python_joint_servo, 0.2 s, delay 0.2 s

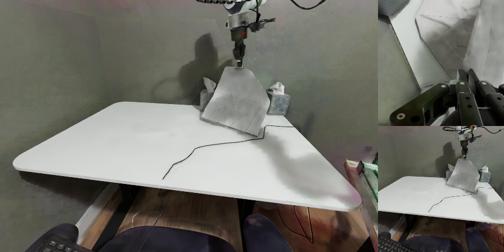R joints -32 42 -2 -57 -10 99 -32, 602 -457 312, -13 -17 -98, 0 98 -18, 9. Camera 351 456 390, 47 -77 -43, -85 -52 1
arm.servo_j([-0.559, 0.735, -0.037, -0.988, -0.176, 1.734, -0.555])
arm.gripper.move(0.009)

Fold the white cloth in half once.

arm.servo_j([-0.599, 0.813, -0.068, -0.980, -0.221, 1.899, -0.598])
arm.gripper.move(0.000)
